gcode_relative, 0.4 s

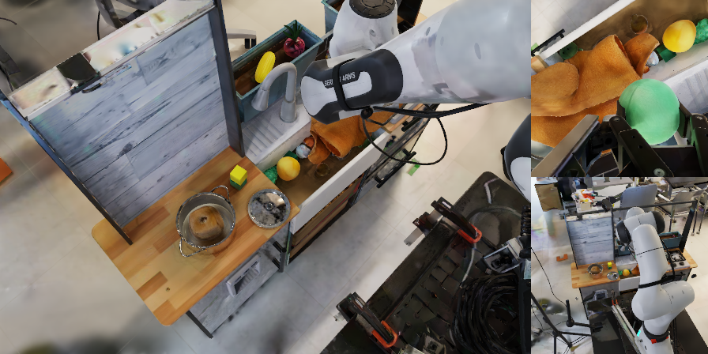R 675 -139 151, 15 -9 -99, 51 86 -1, 51. Camera 345 360 944, 34 -30 -89, -67 -74 0

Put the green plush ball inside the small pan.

G91 G1 X6.6 Y-46.7 Z-0.1 A-0.4 B-0.9 C0.3 S10.9
